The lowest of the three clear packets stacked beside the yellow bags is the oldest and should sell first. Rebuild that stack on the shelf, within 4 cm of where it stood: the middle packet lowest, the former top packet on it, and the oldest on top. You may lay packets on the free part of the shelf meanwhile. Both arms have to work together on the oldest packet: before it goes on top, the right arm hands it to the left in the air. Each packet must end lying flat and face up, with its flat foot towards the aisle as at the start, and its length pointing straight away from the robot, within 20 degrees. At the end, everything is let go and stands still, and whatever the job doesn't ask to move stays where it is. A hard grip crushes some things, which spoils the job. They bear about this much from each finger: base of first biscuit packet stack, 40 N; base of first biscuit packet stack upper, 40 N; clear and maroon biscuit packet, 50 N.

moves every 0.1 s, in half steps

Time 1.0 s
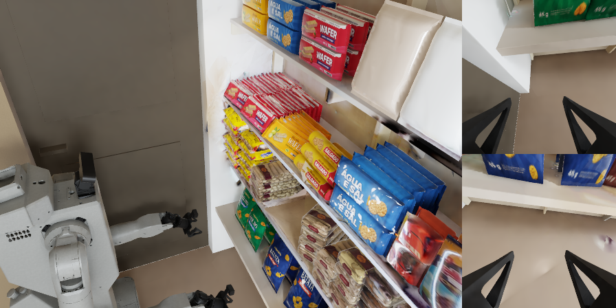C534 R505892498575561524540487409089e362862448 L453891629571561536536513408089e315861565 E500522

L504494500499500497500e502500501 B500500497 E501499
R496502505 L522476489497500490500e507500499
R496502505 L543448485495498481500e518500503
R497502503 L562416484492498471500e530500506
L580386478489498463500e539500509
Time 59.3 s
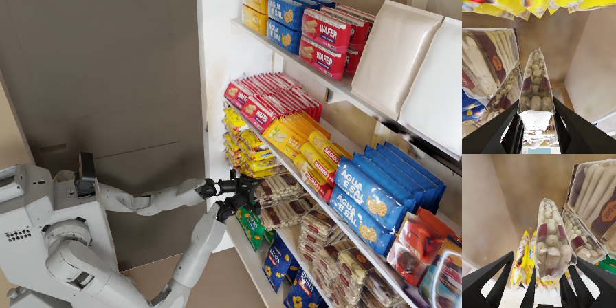C534 R532759556580499560500600501089e435830461 L528763568599502510502400500050e391824594 E500522

R501508503 L498492499
R502506501 L498494499
R486506486499502502500 L498494499
R469506471499506502500 L497494501
R453510456497506501500
R454518443497506501500
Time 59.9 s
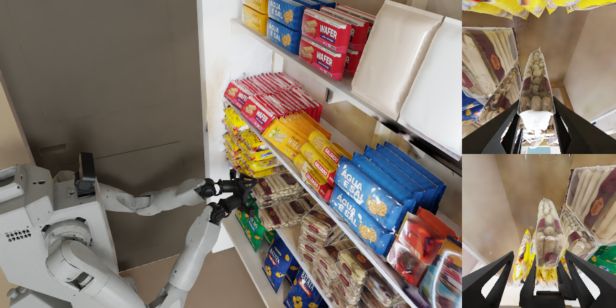C534 R525759551581499559500600501089e432833457 L528763568600501510501400500050e391824594 E500522

R464518449e482514437
R481540456499504502500e478514436
R495556453498506499500
R500566455497506501500
R508576462499504504500 L499486504
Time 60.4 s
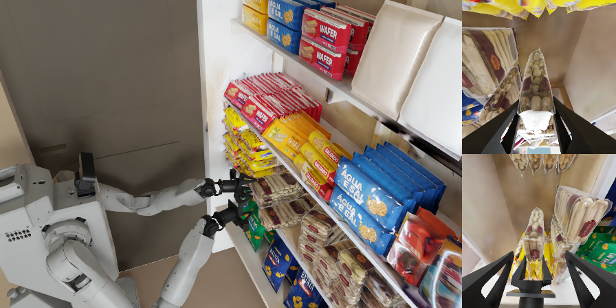C534 R522768540583499555501600501089e425838444 L528762568599501510501400500050e391824595 E500522

R514572465499504502500 L497472507
R517572468499504502500 L496462509
R519580473497506503500 L493440512501502498500
R525582475499506504500 L492428516
R521566480 L493434512
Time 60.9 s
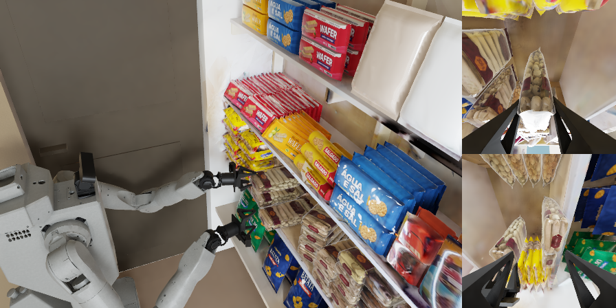C534 R526783533585499552501600502089e418842438 L527752570600501509501400500050e394819596 E500522

R519552490499504504500 L492430516e518456531
R517540500497506501500 L492432516500502500500e518452535
R517530505 L491430522
R510522506 L491428524
R503510503 L492444514
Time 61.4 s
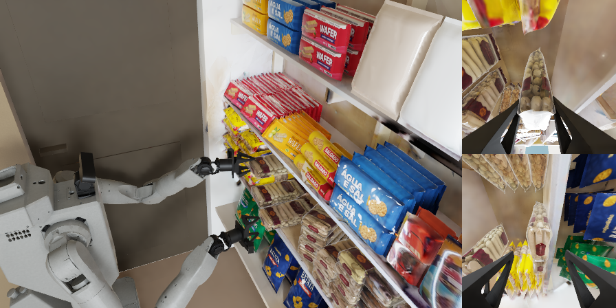C534 R529791533587500549500600500089e415844438 L525736574600500509500400500050e398810602 E500522

L495460507
L498468506499502502500e507470520
L499474508e505474521
L497476512
L499480514
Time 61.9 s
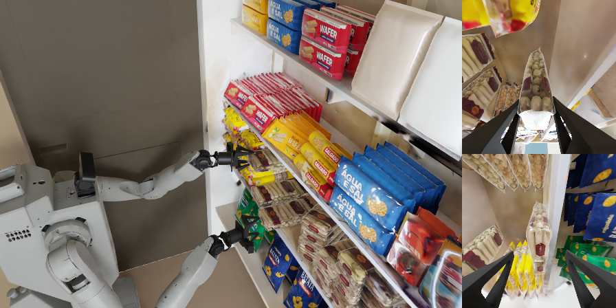C534 R529791533587500549500600500089e415844438 L524729574600501507501400501050e400805605 E500522

L499486508
L499486508
L499484508502502501500
L501484509
L501490509
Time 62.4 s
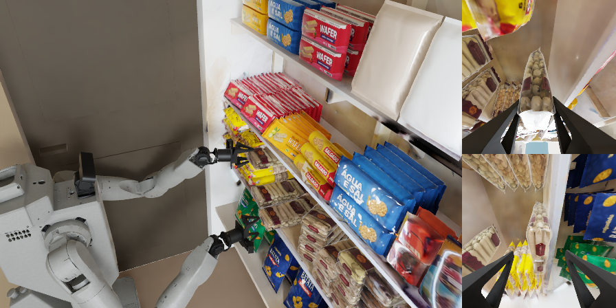C534 R529791533587500549500600500089e415844438 L524726575600501506501400500050e401803605 E500522

L502496507
hold
hold
L501502503
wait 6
R513500510
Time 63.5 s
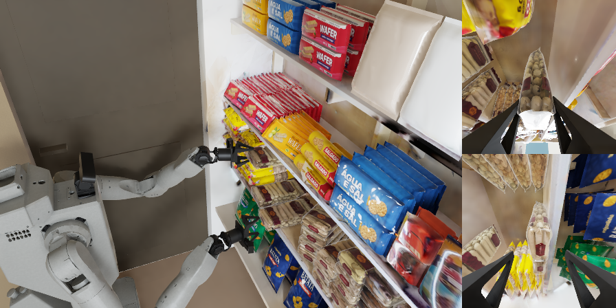C534 R530791533587500549500600500089e416844439 L524726576600501506501400500050e401803606 E500522

R529500520
R543498532502500501494
R548490536503500499494
R543490534501500498488
R536492529500500500488
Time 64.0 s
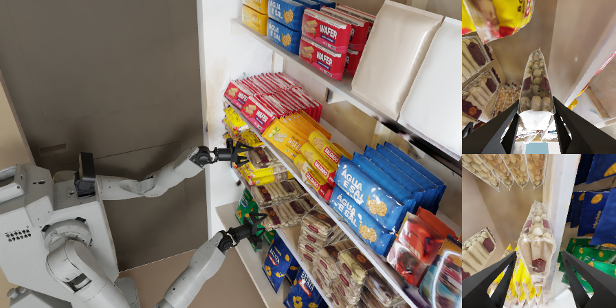C534 R539792540587500549499600501076e421841446 L524726576600501506501400500050e401803606 E500522

R522496515500500500488
R509496506500500500488
R499498502500500500488
R499500502500500500488
R500500500500500500488
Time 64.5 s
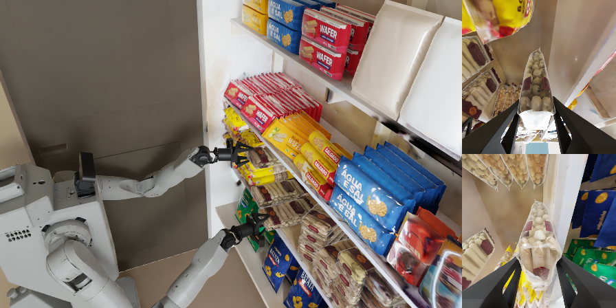C534 R541791541587500549500600501053e423840448 L524726576600501506501400500050e401803606 E500522

R500500500500500500488
R500502500500500500488
R499502502500500500494
R500500500500500500494
R499476502500500500494
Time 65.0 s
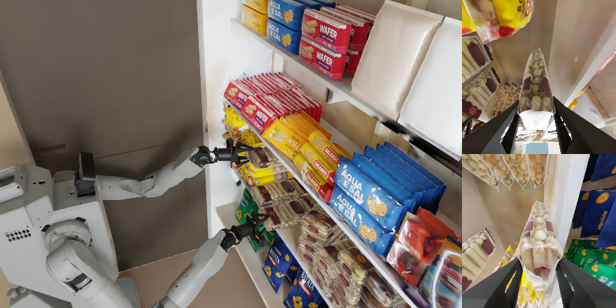C534 R541790541587500549500600501050e423840449 L524726576600501506501400500050e401803606 E500522

R499454502500500500504
R498424506
R498398506
R496394505503498493500
R499400497506500491500
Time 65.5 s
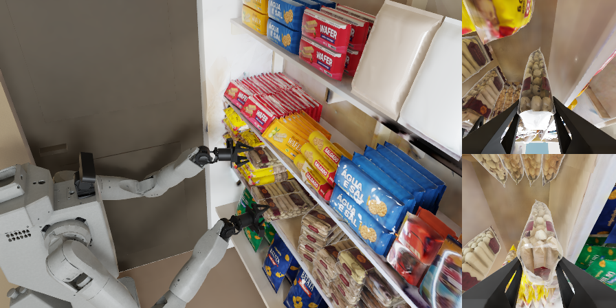C534 R540778543587504550497600499050e429835451 L524726576600501506501400500050e401803606 E500522

R501438498505500493500
R501470498
R501484496
R501486496
R501486498
R501486498
R501488498
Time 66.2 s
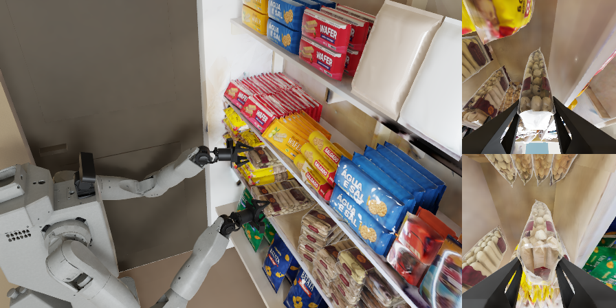C534 R540773543587502550498600500050e431834452 L524726576600501506501400500050e401803606 E500522

R501490498
R501492498
R499494497
R498496499
R498498499
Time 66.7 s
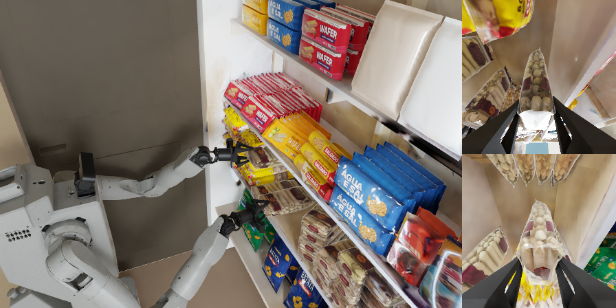C534 R540772543587501550499600500050e431834452 L524726576600501506501400500050e401803606 E500522

R499498502
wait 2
R492500516
R481500533
R470496555
R462496571500500500500
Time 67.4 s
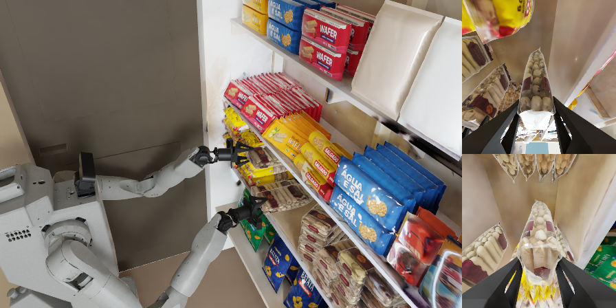C534 R537772549587500549499600500050e431834455 L524726576600501506501400500050e401803606 E500522

R471496553
R471498551
R473504554
R474506554
R473514564
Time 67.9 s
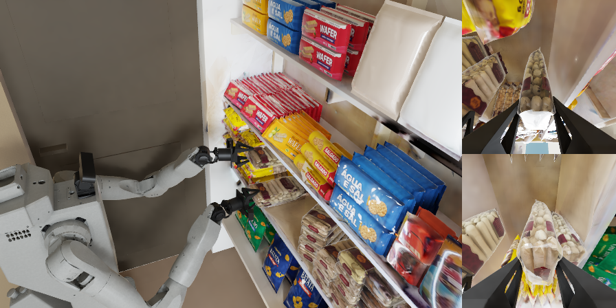C534 R530772563587500549500600500050e430834464 L524726576600501506501400500050e401803606 E500522

R474522565
R484518547
R485514539499502502500
R488512536
R492516525
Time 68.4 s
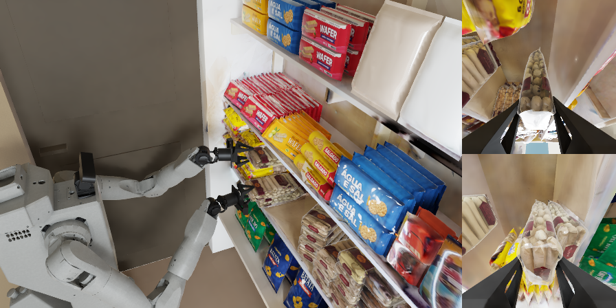C534 R525776574588501548499600500050e428835470 L524726576600501506501400500050e401803606 E500522

R495520513
R499514502500500500531
R503512499500502500531
R503512499499502502521
R502518501e503498493
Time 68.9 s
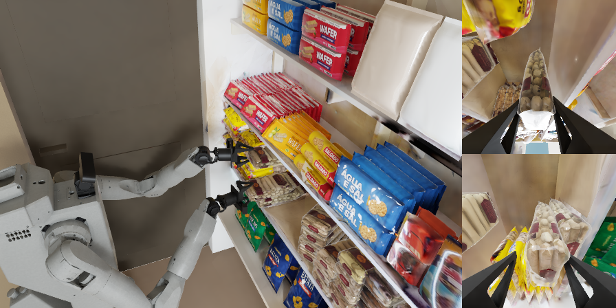C534 R525776574588498548501600502079e427835471 L524726576600501506501400500050e401803606 E500522

R501520503e503498493
R502516501
R502512501
R481510495
R462508487
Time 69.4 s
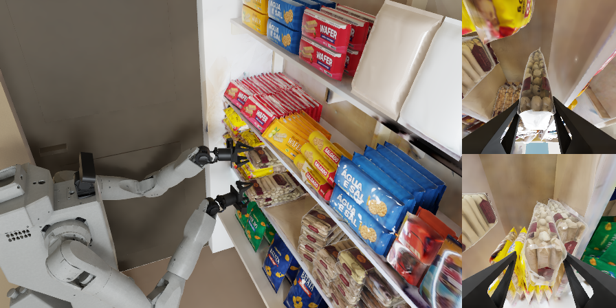C534 R523776574588499548500600501079e427835471 L524726576600501506501400500050e401803606 E500522

R445506483500504500500
R440510478499510502500
R448486495499516502500
R462460509500518500500
R488444515501510498500
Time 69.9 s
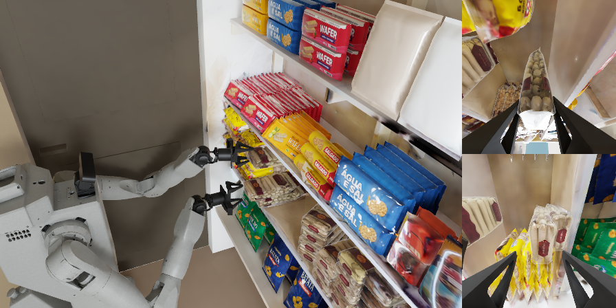C534 R512775572593501537499600500079e425837470 L524726576600501506501400500050e401803606 E500522

R503440514
R522462509e503488536
R531486508e495496535
R532504517
R530510527
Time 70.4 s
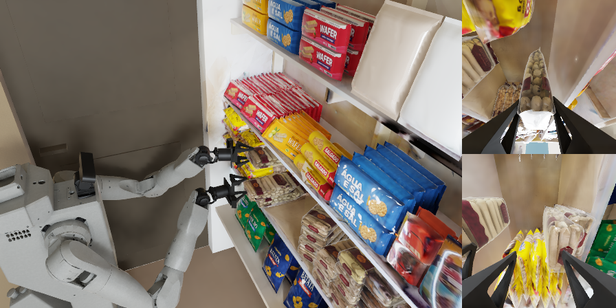C534 R518768574593500537500600500079e427834477 L524726576600501506501400500050e401803606 E500522

R525504514
R522496509
R524496509
R525496512
R517498507
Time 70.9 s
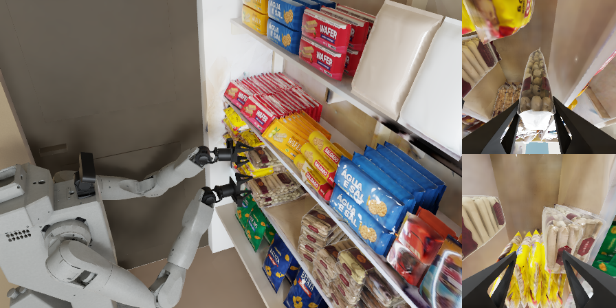C534 R524768576593500537500600500079e429832480 L524726576600501506501400500050e401803606 E500522

R512498507
R514498508
R516498508
R515498506
R515498506
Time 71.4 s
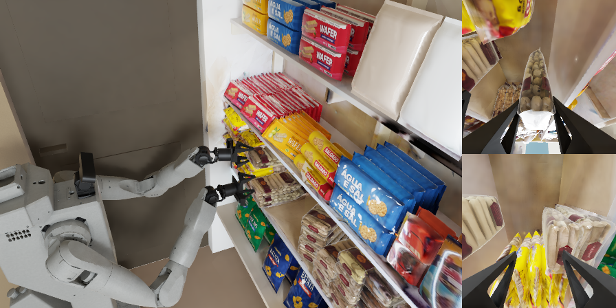C534 R527768577593500537500600500079e430830481 L524726576600501506501400500050e401803606 E500522

R510500506
R505500504
hold
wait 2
R488504487500496500500 L500500500500500500504
R474510468500492500500
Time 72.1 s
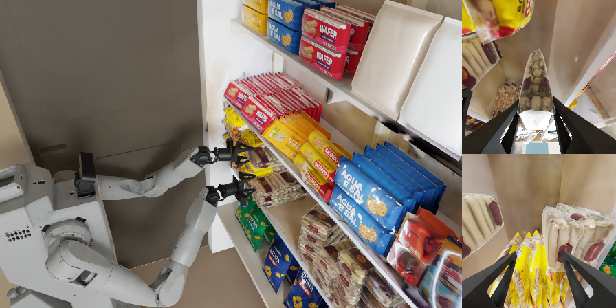C534 R526767577592499539500600501079e430831480 L524726576600501506501400500050e401803606 E500522

R468518445500492500500
R475532428499494502500
R479530438
R484526436497494501500
R488524433497492501500e488518420
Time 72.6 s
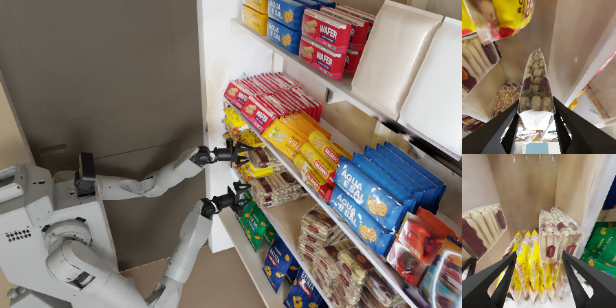C534 R521771563589500545500600501079e426837466 L524726576600501507501400500050e401803606 E500522

R488518427500494500500e490514416
R495524421498496499500 L501516503
R491526424498494499500 L502534505
R489522442 L500538506
R492522454497494501500 L502560507
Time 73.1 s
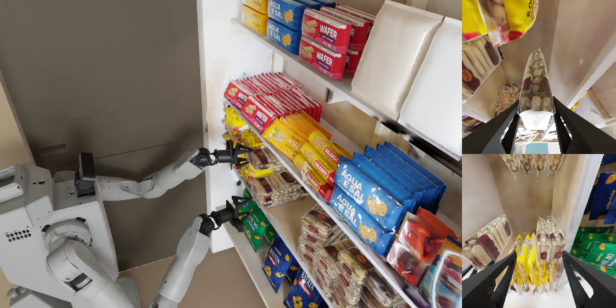C534 R520775546587500549500600501079e422841449 L524730577600501507501400500050e399806606 E500522

R494516461500492500500 L501572509
R491510468500494500500 L502568507
R495512481 L500570511
R497506497 L497572512
R497504501e504496491 L496570511
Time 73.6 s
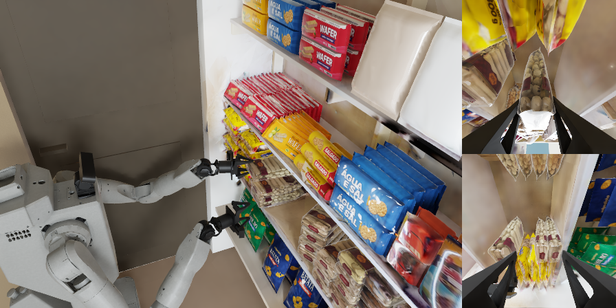C534 R519776541586499551500600501079e420841443 L524746579600501506501400500050e392815606 E500522

R497502503e504496491 L496576516
R497502501 L495578519
L492564516e467544485
L492556514e471542480
L493552512
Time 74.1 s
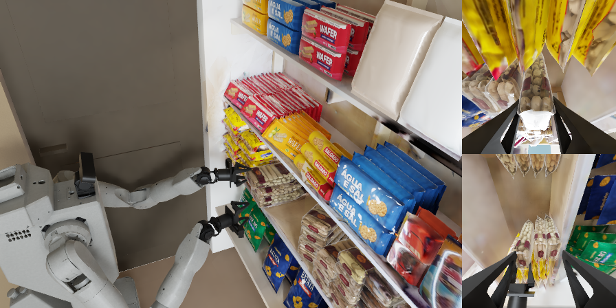C534 R518777542585500552499600501079e420841442 L523762586600501508502400499050e384824606 E500522

L496538494
L497528492
L500518496499500502530
L500516496499500504530
L500512496499500502520
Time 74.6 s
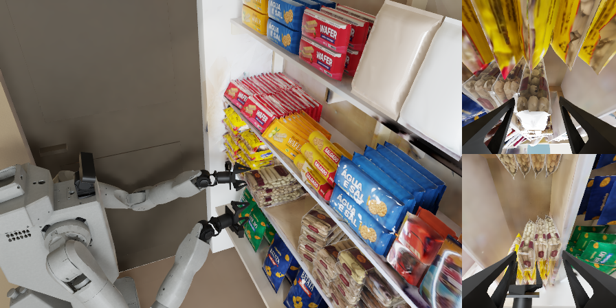C534 R518777542585500552500600501079e421841442 L522764585600499508499400499077e382826605 E500522

L500512494
L501514496
L500514496
L500512496
L482508491
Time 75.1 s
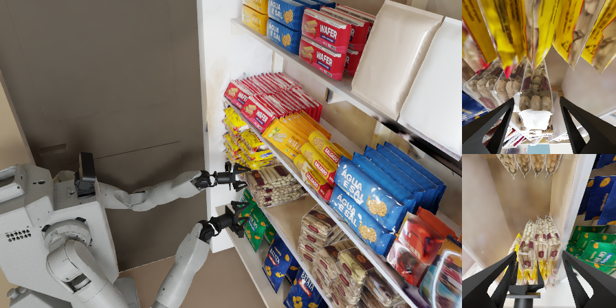C534 R518777541585500552500600501079e421841442 L522765585600500508500400500079e381827605 E500522

L464502484
L445500481500490500500
L440502483500480500500e478524491
L462486466502472501500e513504479
L489470446499470502500
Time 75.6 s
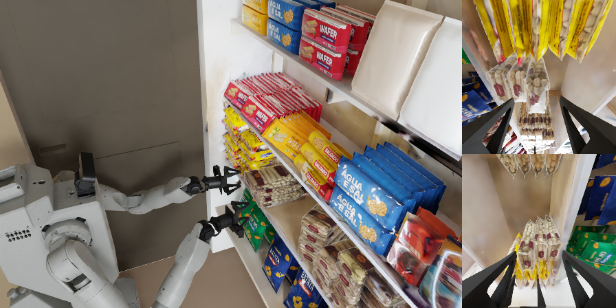C534 R518777542585500552500600501079e421841442 L511766580597502524502400500079e379830603 E500522

L505462450500480500500
L510442476500494496500
L511448504
L522470520e522484494
L530484516e518490488
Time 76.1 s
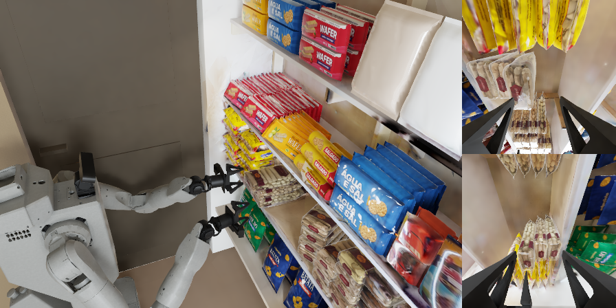C534 R518777542585500552500600501079e421841442 L514756577595500530500400500079e388825599 E500522

L538496513
L538500507
L526502504
L523496507
L525496508
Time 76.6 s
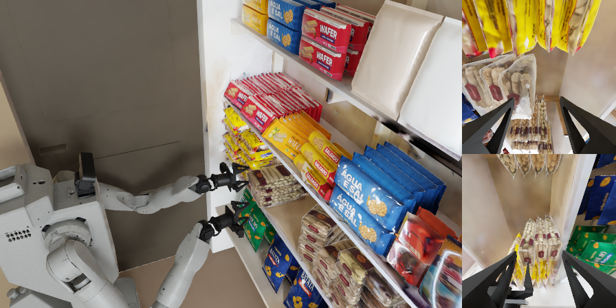C534 R518777542585500552500600501079e421841442 L521757578595501530501400500079e390823597 E500522

L527498508
L517496505
L514496503
L514496503
L517496507
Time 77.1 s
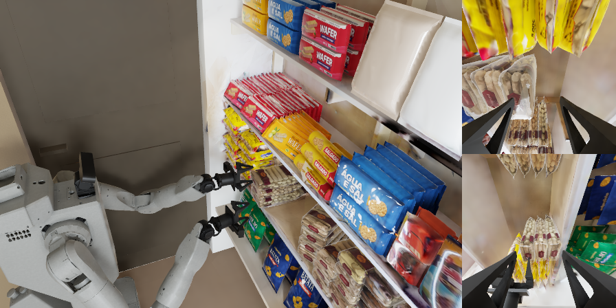C534 R518777542585500552500600501079e421841442 L525757580595501530501400500079e392822596 E500522

L517498507
L517498507
L512498503e505488510
L506498500e503490510
L503494503
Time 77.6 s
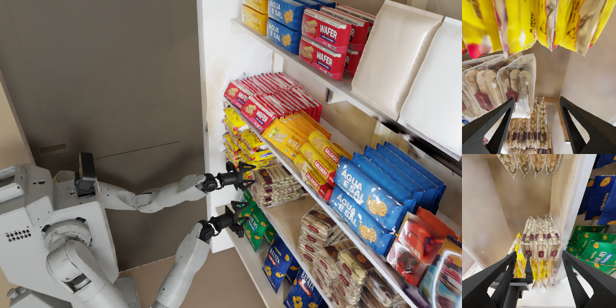C534 R518777542585500552500600501079e421841442 L527756579596501529501400501079e394820595 E500522

L500496504
L500498504
L500500504
L500498504
L500500504
hold
L478498496
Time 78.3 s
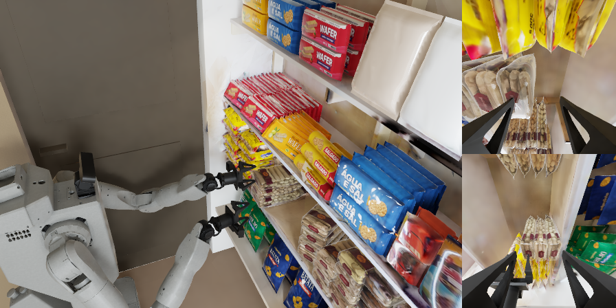C534 R518777542585500552500600501079e421841442 L527756580596501529501400500079e393820596 E500522

L455496489
L441494485
L445502487
L455510489
L462506492
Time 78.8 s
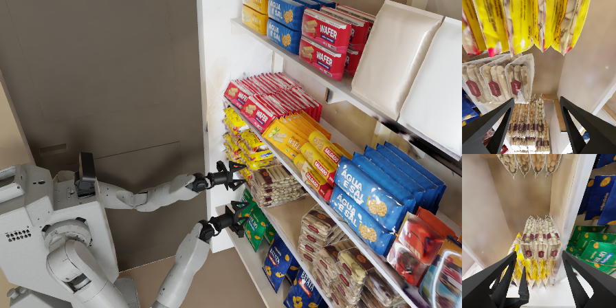C534 R518777542585500552500600501079e421841442 L516754577596500529500400500079e389823600 E500522

L474502494
L479500494
L481504495
L481504495
L483506495
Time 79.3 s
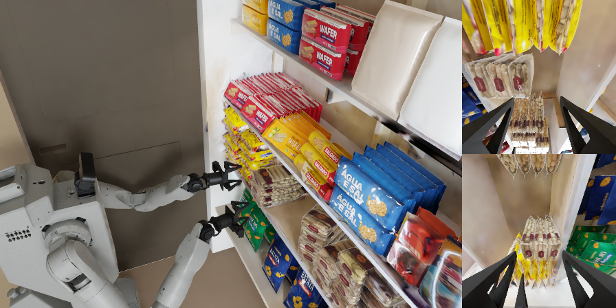C534 R518777542585500552500600501079e421841442 L511753576596500529500400500079e387824601 E500522

L483504495
L483502495
L486504497e493514491
L492504499e494512489
L498508495
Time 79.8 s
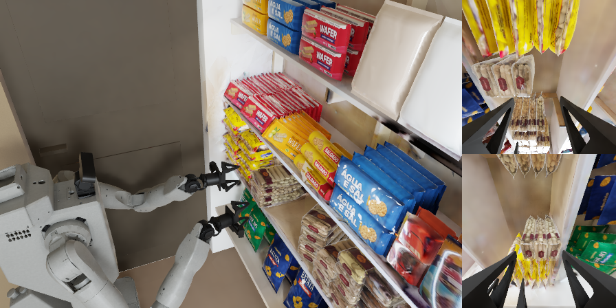C534 R518777542585500552500600501079e421841442 L508754576595500530500400500079e386825601 E500522

L500504496
L500502496
L500500496
hold
hold
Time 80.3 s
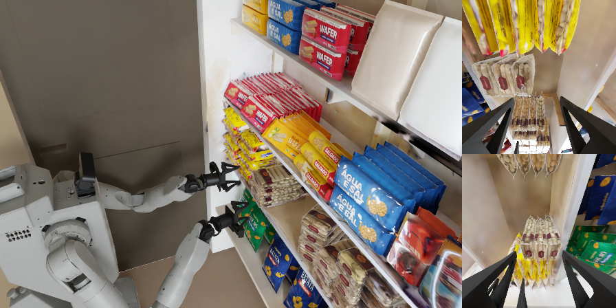C534 R518777542585500552500600501079e421841442 L508754576595500530500400500079e386825601 E500522

hold
hold
hold
hold
hold
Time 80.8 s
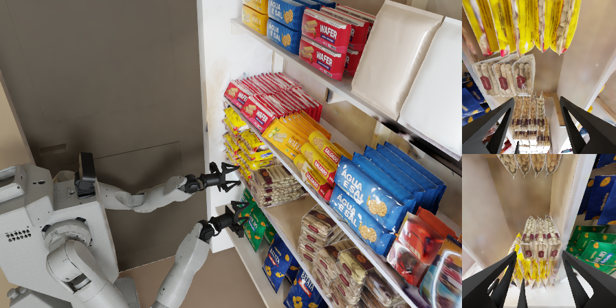C534 R518777542585500552500600501079e421841442 L508754576595500530501400500079e386826601 E500522

hold
hold
hold
hold
hold
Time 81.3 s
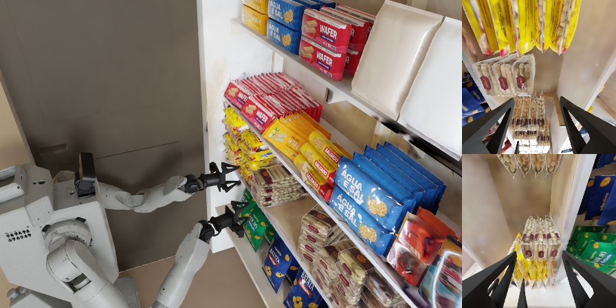C534 R518777542585500552500600501079e421841442 L508754576596500530501400500079e386826601 E500522

done
